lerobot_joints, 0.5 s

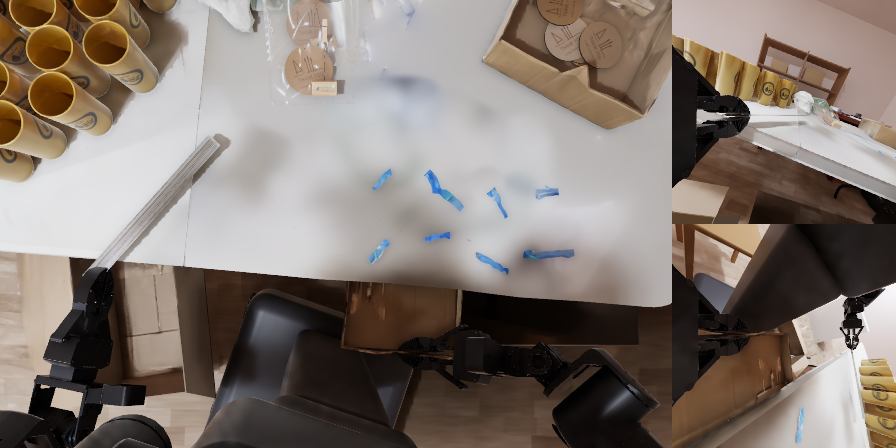R joints -8 -70 57 -126 -20 13 48, 132 -95 -35, -33 73 -60, 94 22 -25, 3. L joints 85 22 21 -113 -38 -19 45, 99 432 26, 96 18 -20, -12 -39 -91, 3. Camera 265 124 851, 5 -3 -100, 33 -94 4
{"right_j1.pos": -8.3, "right_j2.pos": -70.0, "right_j3.pos": 56.8, "right_j4.pos": -126.3, "right_j5.pos": -20.2, "right_j6.pos": 12.7, "right_j7.pos": 48.1, "right_grip.pos": 3, "left_j1.pos": 85.3, "left_j2.pos": 21.8, "left_j3.pos": 21.3, "left_j4.pos": -113.2, "left_j5.pos": -37.9, "left_j6.pos": -18.5, "left_j7.pos": 45.0, "left_grip.pos": 3}

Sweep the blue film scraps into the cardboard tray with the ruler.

{"right_j1.pos": -8.3, "right_j2.pos": -70.0, "right_j3.pos": 56.8, "right_j4.pos": -126.3, "right_j5.pos": -20.2, "right_j6.pos": 12.7, "right_j7.pos": 48.1, "right_grip.pos": 0, "left_j1.pos": 94.6, "left_j2.pos": 31.4, "left_j3.pos": 29.0, "left_j4.pos": -132.3, "left_j5.pos": -17.1, "left_j6.pos": -15.1, "left_j7.pos": 19.9, "left_grip.pos": 0}
